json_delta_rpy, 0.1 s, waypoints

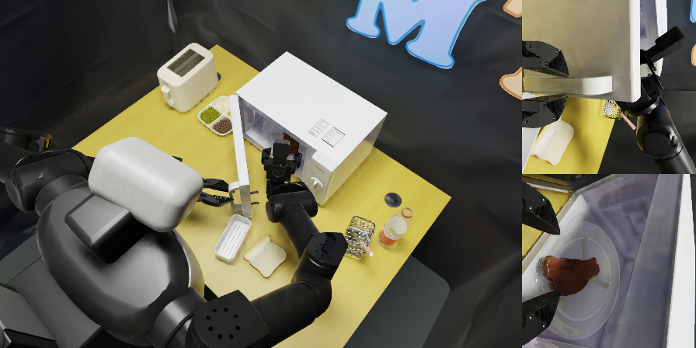R 609 111 100, 73 49 -48, 56 -83 0, 77. L 342 100 154, 60 -72 -34, -77 -64 -1, 23. Camera 16 -332 1194, 37 34 -86, 67 -74 -1

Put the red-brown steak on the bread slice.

{"right": {"position": {"x": 18.4, "y": 0.5, "z": -2.0}, "rotation": {"roll": 0.0, "pitch": 0.0, "yaw": -2.7}, "grip": 0.84}, "left": {"position": {"x": 0.1, "y": -0.1, "z": 0.0}, "grip": 0.00}}
